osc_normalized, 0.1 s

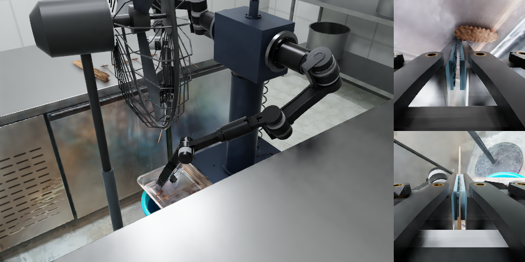R 418 -31 741, 40 68 -61, 30 -73 -61, 1. L 489 -28 347, 24 -37 -90, 86 50 3, 3. Camera 1024 1099 1522, -46 -69 -56, -83 56 0

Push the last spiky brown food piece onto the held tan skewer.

[0.000, 0.000, 0.000, 0.000, 0.000, 0.000, 1.00, 0.010, -0.005, 0.029, 0.000, 0.000, 0.000, -0.04]
